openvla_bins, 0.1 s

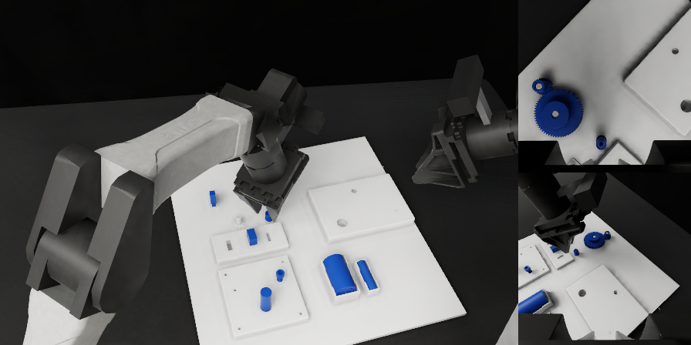R 243 1 774, -75 15 64, 39 -68 62, 24. L 11 63 833, 22 40 89, 84 38 -38, 29. Camera 706, 0 -67 -74

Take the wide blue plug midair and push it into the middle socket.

128 128 128 128 128 128 81 128 128 128 128 128 128 97
